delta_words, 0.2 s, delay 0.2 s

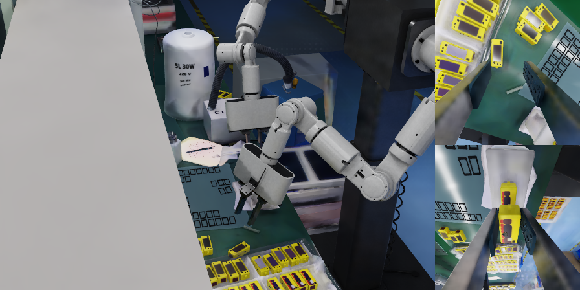R 115 926 1463, 6 96 -28, 97 0 24, 24. L 75 947 1199, -30 95 -5, -66 -17 73, 40. Camera 1064, 0 52 86, 100 0 0

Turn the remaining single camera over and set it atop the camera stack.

R down 3 away 3 tipaway 0 close 24 L left 2 down 68 near 10 tipnear 11 cw 2 tipright 3 close 1
